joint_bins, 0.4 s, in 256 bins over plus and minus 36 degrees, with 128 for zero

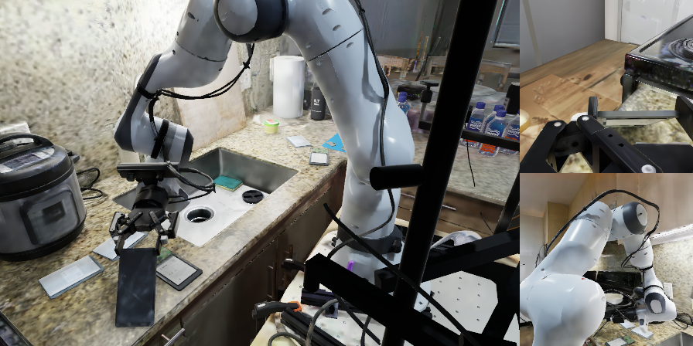R joints 12 31 -6 -121 65 88 24, 385 286 113, -50 84 -21, 86 51 0, 75. Camera -89 639 577, 42 -78 -47, -88 -48 0

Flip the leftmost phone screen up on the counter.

147 114 123 129 98 166 145 174
